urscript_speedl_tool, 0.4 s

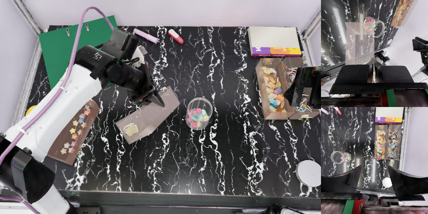R 377 605 315, -7 70 71, 100 7 3, 87. L -16 626 302, 60 80 10, 78 -61 17, 2. Camera 850, -2 91 42, 100 2 0

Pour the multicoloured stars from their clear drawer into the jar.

speedl(in_tool([0.000, 0.000, 0.000, 0.00, 0.00, 0.00]), a=5) # right
rq_move(0) # right
speedl(in_tool([0.000, -0.117, 0.057, 0.35, 0.64, 0.79]), a=5) # left
rq_move(255) # left
